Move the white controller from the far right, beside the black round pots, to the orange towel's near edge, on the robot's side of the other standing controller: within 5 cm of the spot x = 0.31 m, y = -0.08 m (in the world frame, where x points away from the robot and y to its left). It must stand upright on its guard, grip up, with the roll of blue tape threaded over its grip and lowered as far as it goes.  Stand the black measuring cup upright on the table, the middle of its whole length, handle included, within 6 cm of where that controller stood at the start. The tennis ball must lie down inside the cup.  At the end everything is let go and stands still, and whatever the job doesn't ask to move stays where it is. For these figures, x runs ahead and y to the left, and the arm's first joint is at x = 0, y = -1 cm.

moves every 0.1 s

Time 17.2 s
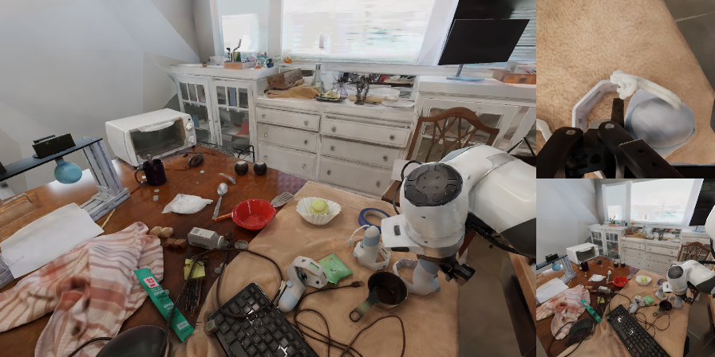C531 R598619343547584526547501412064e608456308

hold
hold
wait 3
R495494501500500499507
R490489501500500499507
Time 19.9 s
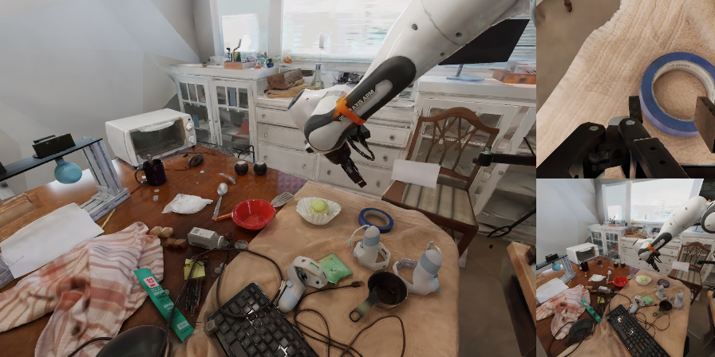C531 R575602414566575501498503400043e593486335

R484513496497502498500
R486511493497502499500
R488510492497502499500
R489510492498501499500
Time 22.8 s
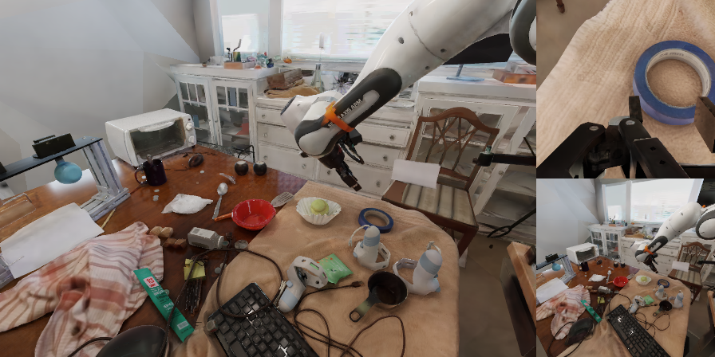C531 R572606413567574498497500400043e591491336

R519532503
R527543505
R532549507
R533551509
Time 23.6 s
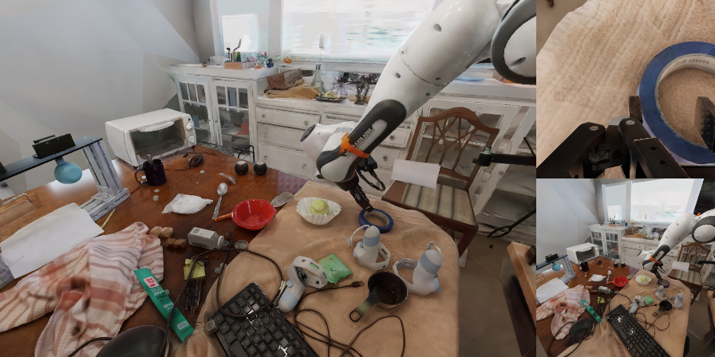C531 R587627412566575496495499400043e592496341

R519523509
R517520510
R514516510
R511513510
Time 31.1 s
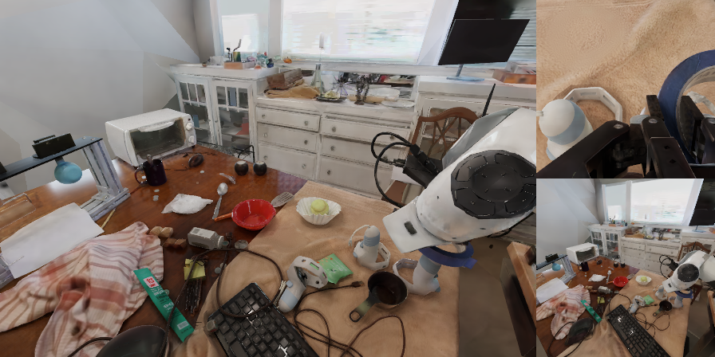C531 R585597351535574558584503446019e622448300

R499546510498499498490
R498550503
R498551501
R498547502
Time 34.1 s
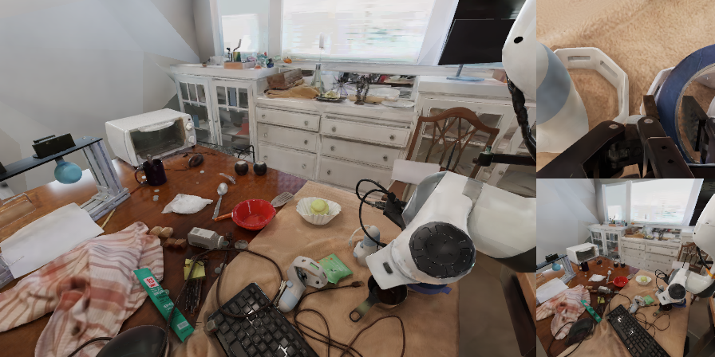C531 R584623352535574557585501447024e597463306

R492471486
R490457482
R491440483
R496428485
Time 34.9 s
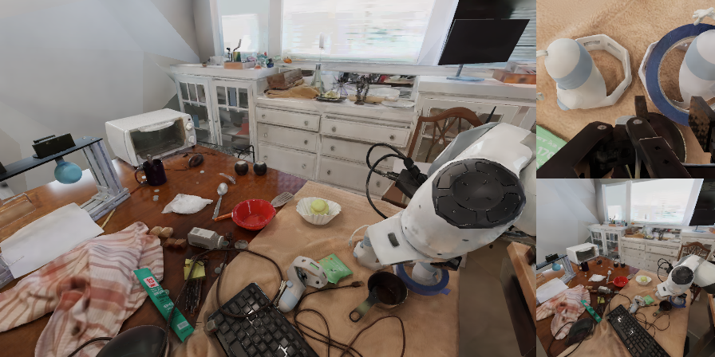C531 R575602338529583548576511436035e618449299

R491493425490523534500
R493498430493523532500
R497499445496519525500
R498498459498515519500
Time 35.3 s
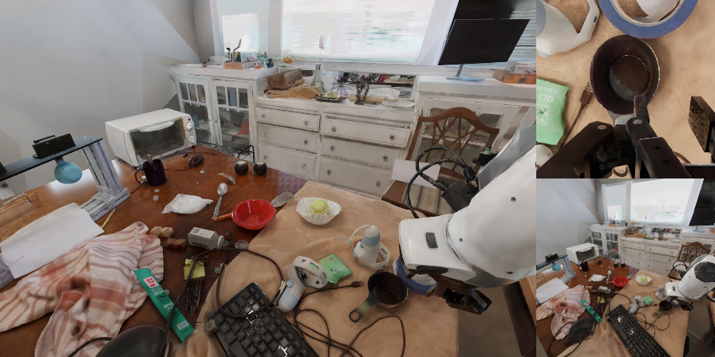C531 R571603320512592538554526420035e626446296

R500497475499509512500
R501496486499504507500
R502495492499501504500
R502495494
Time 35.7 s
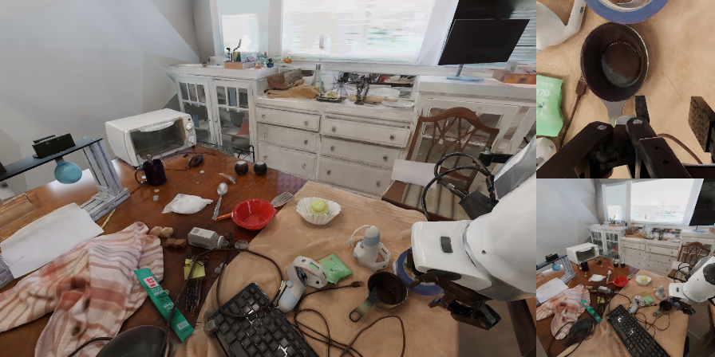C531 R570603317508592538547529417035e627445295

R502495494
R503496494
R503496495
R502497497
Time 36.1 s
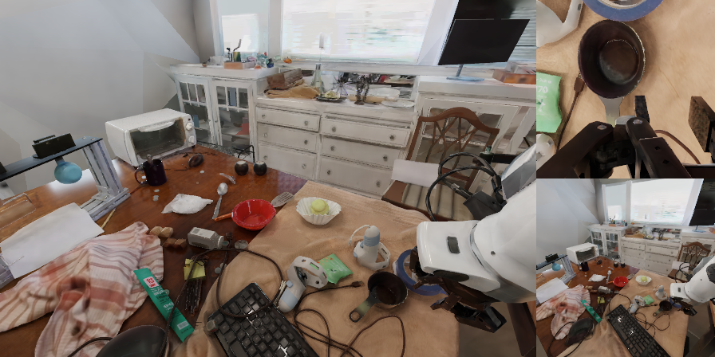C531 R571602315507593537547530417035e629445295

R501498499
hold
hold
hold
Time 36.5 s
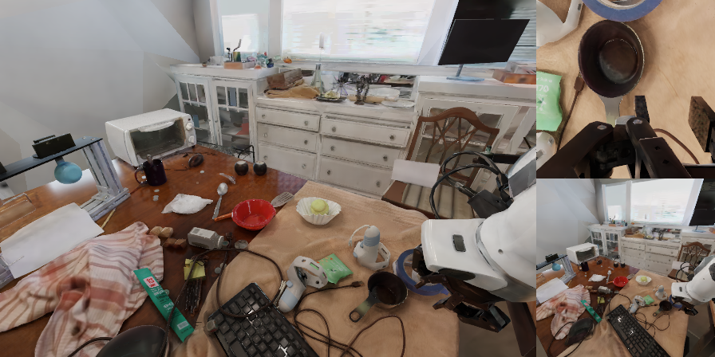C531 R571602315506593537547530417035e630444295

hold
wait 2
R500509504
R501517509
R502533516
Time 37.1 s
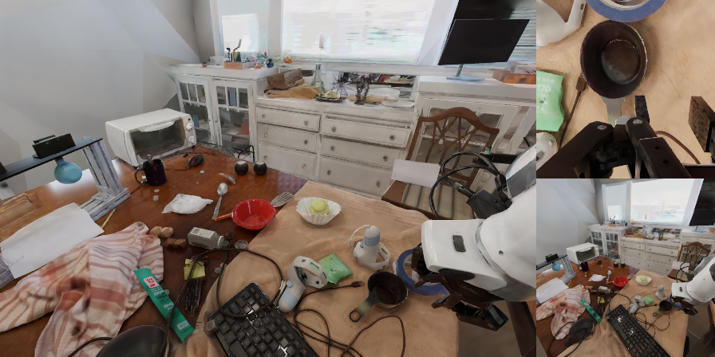C531 R572603316505592538548531418035e628445296

R503547522
R502554525
R500558526499503498500
R498555524499502498500
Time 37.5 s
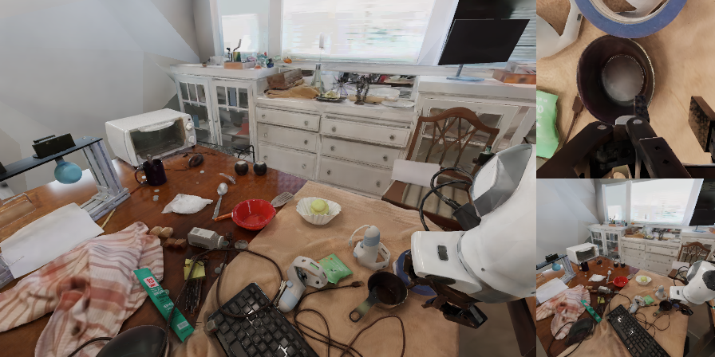C531 R574614323505592538548531418035e616450300

R497552521499502498500
R496547517
R496542515
R495536512
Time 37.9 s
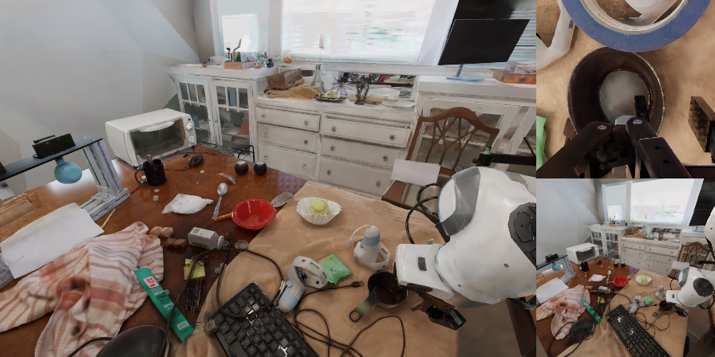C531 R575626327506592538548531418035e603458304

R495531510
R495524508
R495519506
R496514504
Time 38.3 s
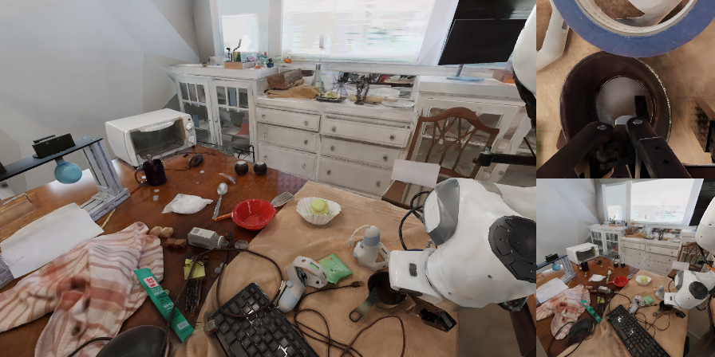C531 R575631329507592538548531418035e597463305

R496510503
R496507502
R496506502
R496506502498501501465
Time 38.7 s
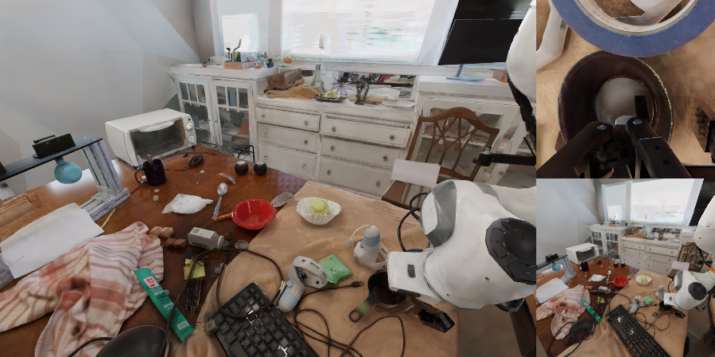C531 R574632329507592538548531418034e596464306

R496506502498501501465
R497505502499501500467
R498504501499501500477
R498503499499500500486
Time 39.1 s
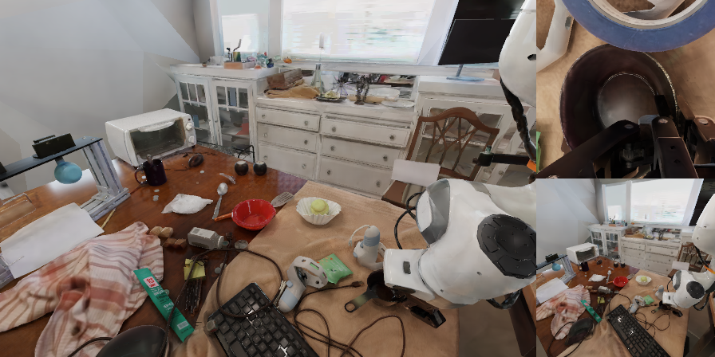C531 R573632331506592538547531417008e595465307

R501503497499500499491
R504503496499500499493
R504503496499500499493
R504503496499500499493
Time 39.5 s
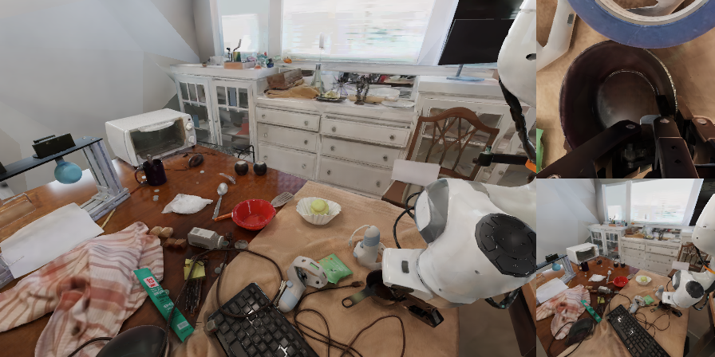C531 R573633331506593537547531417007e595465307

R504503496
R504503496
R504503496
R504503496
R500501493
R496500489
R492492486
R488485483
R489468484
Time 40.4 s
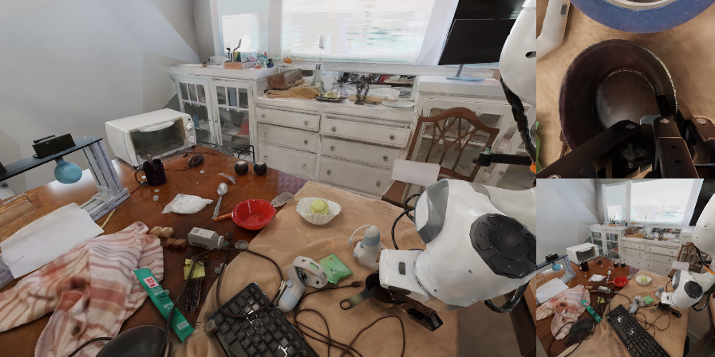C531 R570632328507593536545529416007e597464307

R493452489
R498440497502498499493
R502433503504498499493
R506440504504498499493
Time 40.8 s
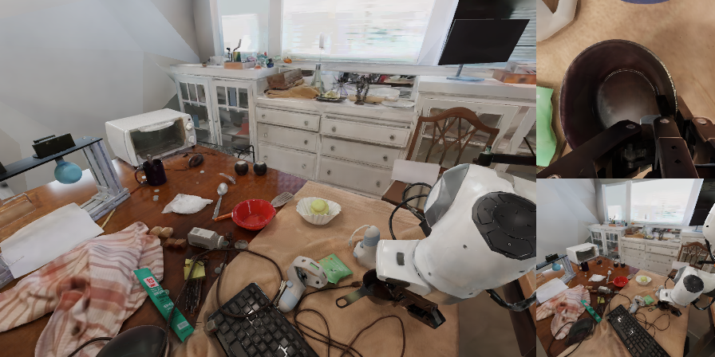C531 R566622325507594534546528415007e604457304

R510449504504498499493
R512464503503498499493
R512475503503499499493
R511483503503499498493
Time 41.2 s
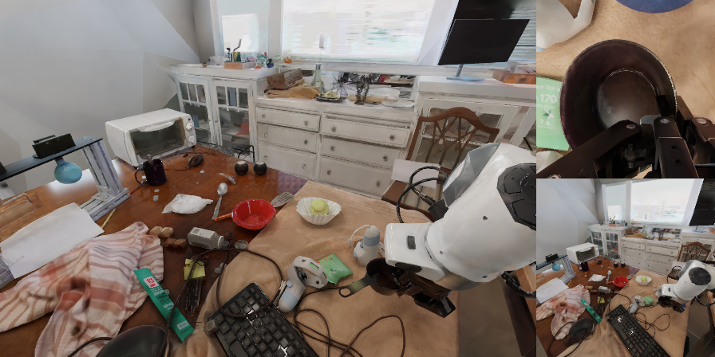C531 R567614325505594535546529416007e613452302

R509487504503499498493
R508488504503499498493
R507488504502499498493
R505488503
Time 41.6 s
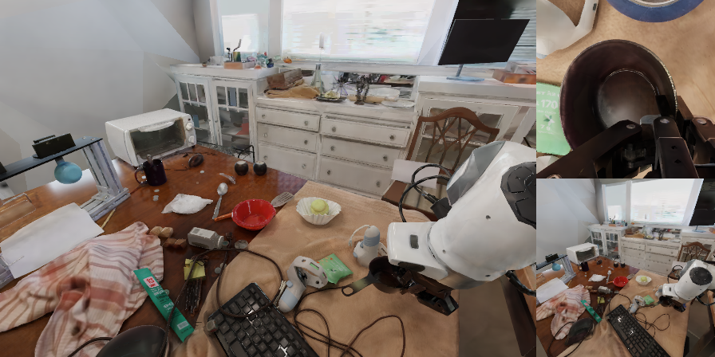C531 R568613326507593536547529416007e615451302

R503490502
R502494501
R501497500
hold
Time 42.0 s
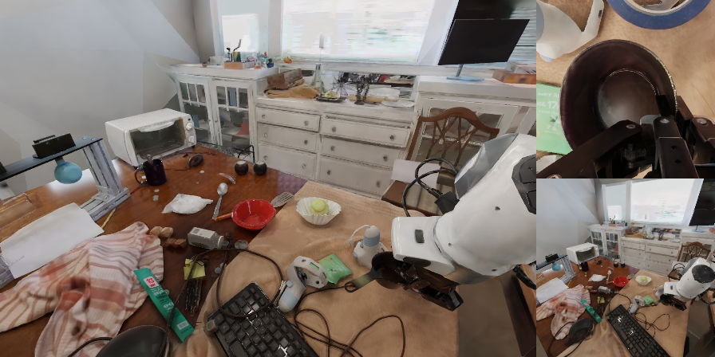C531 R569610326507593537547530417007e618449301

R499502500
R499503500
R499503500
R499503500
R499503500
R499503500
R499503500
R499503500
R498503500
R498502500
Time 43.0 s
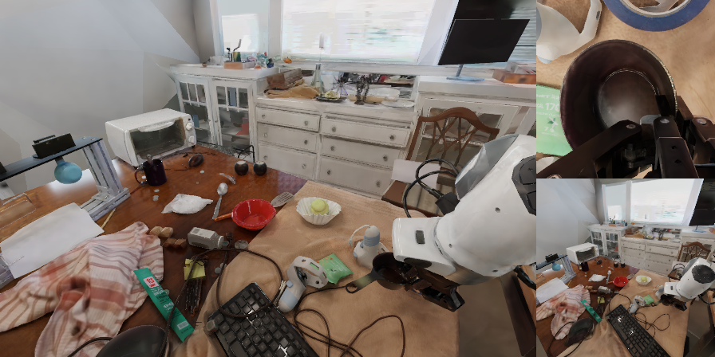C531 R570611326507593537547529417007e618449301

R497501500
R497501500
R498500500
hold
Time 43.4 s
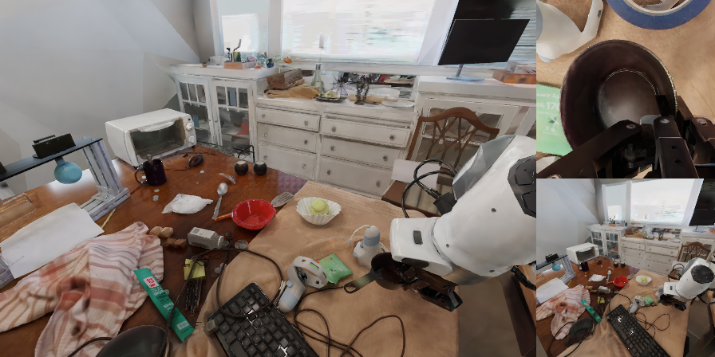C531 R569611326507593537547529417007e618449301

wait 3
R498492505
R495484510
R490466525500499500493
R486449538501497500493
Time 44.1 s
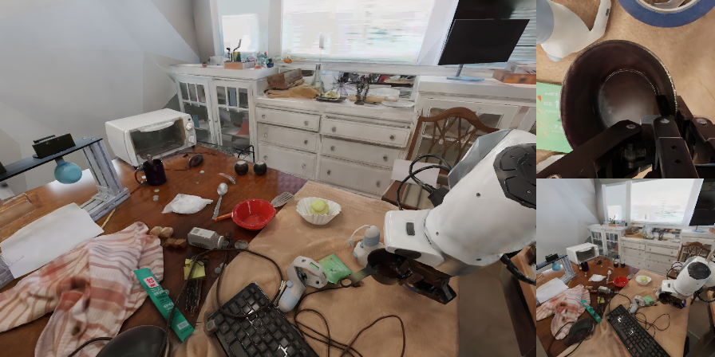C531 R567608330507593536547528416007e620449301

R481444557501496500493
R479445569502495500493
R478462578501495500493
R477479582501495499493
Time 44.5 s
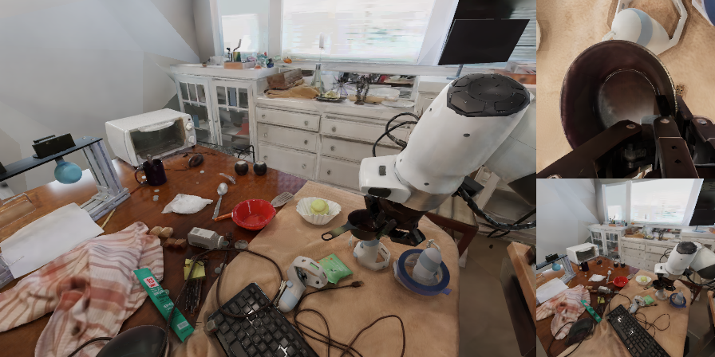C531 R559594350504593537549530418007e627446303

R475496583501495498493
R470508583500495498493
R466519582499495499493
R463526583499495499493
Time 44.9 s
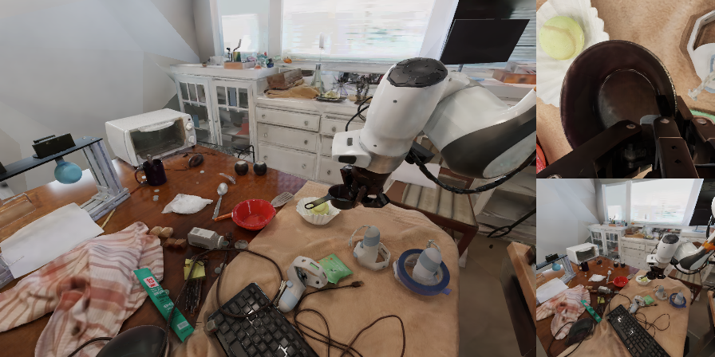C531 R553593374504593538551530420007e620451310

R462529584499494499493
R461529586500494499493
R460528586500494500493
R458527586500494500493
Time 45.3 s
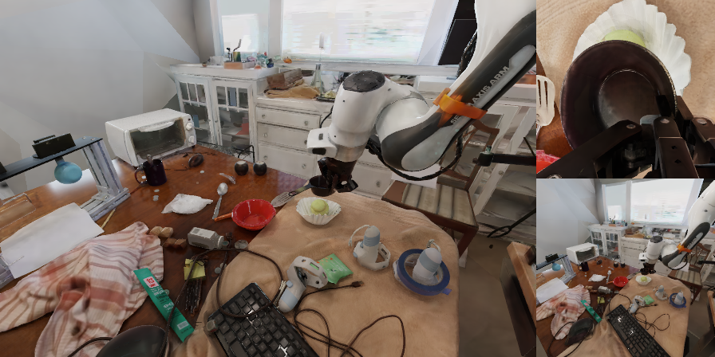C531 R544599398504593537555529421007e609461322

R457527585500494501493
R457526586500494501493
R458525585500494500493
R460524584500495499493
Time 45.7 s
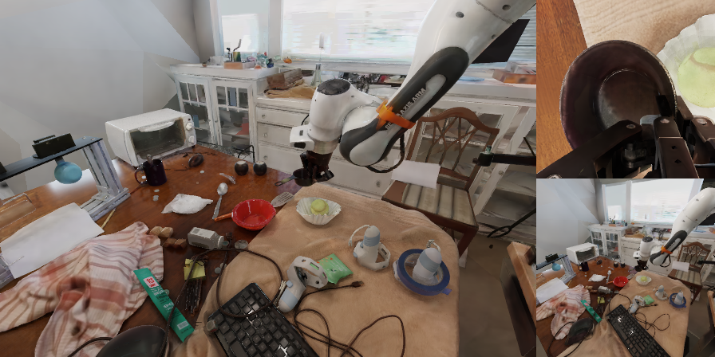C531 R535606422501593537558530424007e602476336

R462525578500495499493
R463527573500495499493
R466531564500496499493
R468535558500496499493
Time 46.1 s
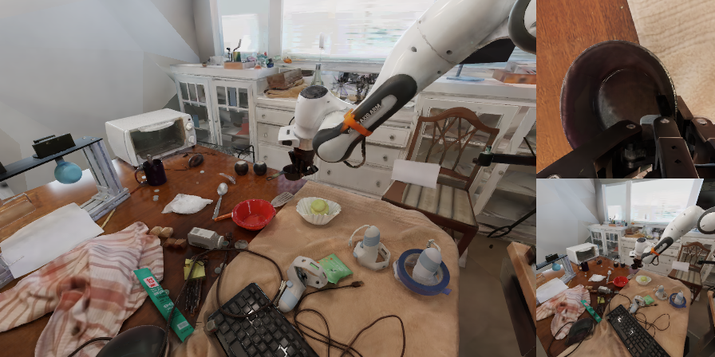C531 R528613442500593537560530426007e599494347

R472538546501496499493
R474540538501497499493
R479539526
R482536519
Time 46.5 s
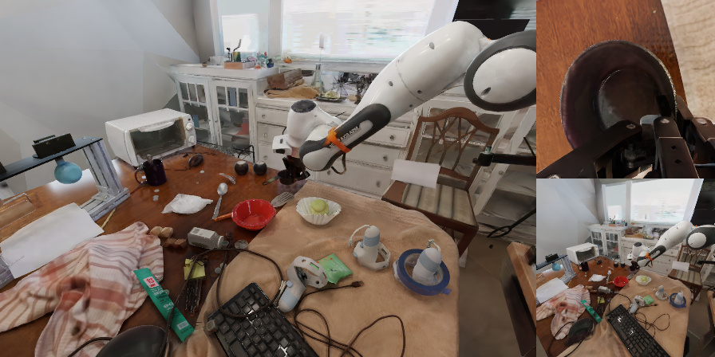C531 R524625452500593537561529426007e597513352

R485530512
R488524508
R489516505
R490509504
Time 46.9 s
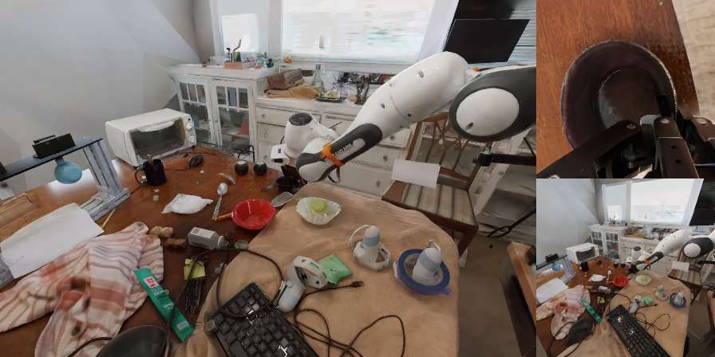C531 R523634454500593538561530426007e597524352

R491503503
R492500501
R493500499499497499493
R494500498499497499493
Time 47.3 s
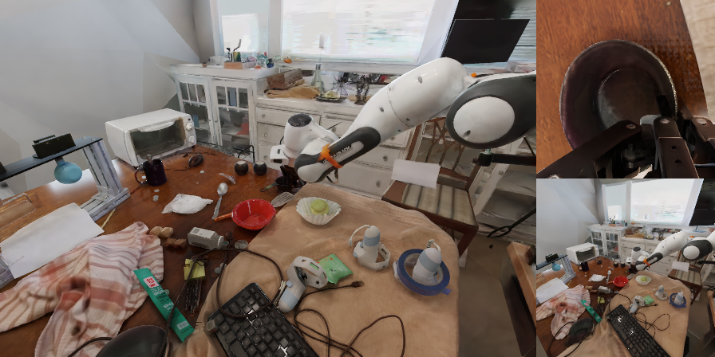C531 R522634455499592538561531427007e597527352

R494500498499497499493
R495500498
R496500498500499499524
R497500498500499499524
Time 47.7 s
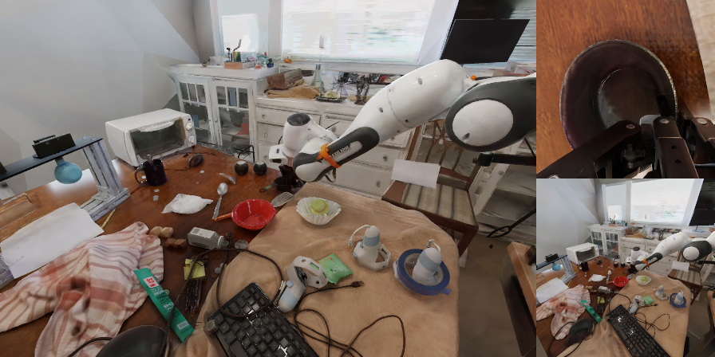C531 R521634455499593537562530428012e597528352

R498500498500500500523
R499499499500500500514
R500498500500500500505
R500498501
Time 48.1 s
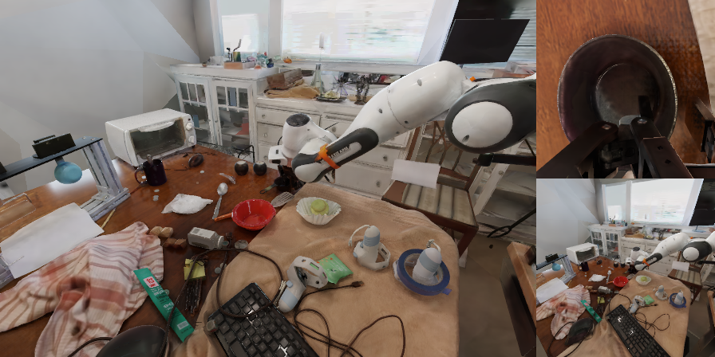C531 R521634454499593537563529428031e596528352

R501498501
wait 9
R501491497
R501482494
R502467489
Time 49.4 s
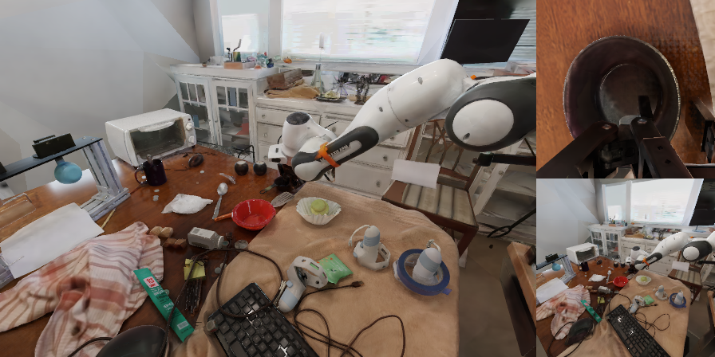C531 R521632455499593537562530428031e596526352

R502455483
R509442473497499499540
R516433465495497500540
R532441448488494499540
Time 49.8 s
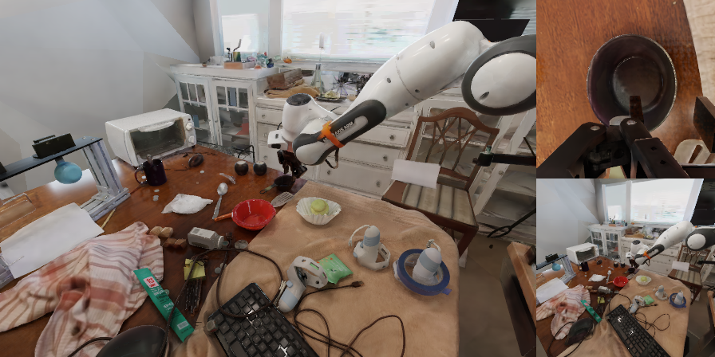C531 R521617452499593536564528428046e598510351

R544451431482490499535
R554461420478488498526
R559466415477486497517
R555469419479486497508
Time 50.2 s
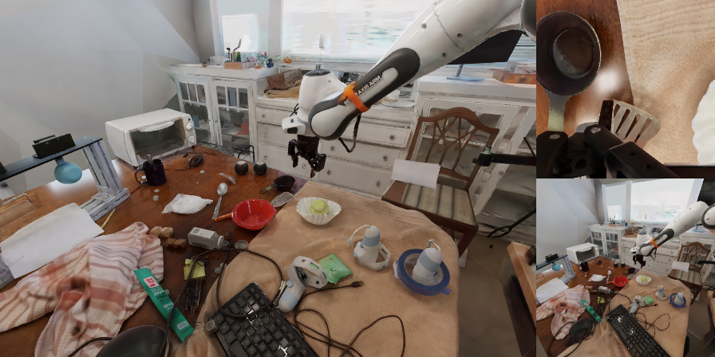C531 R533606435498599516571513431077e607488350

R549471426482487497500
R537477441486489497500
R528483453490492498500
R517489468494495499500
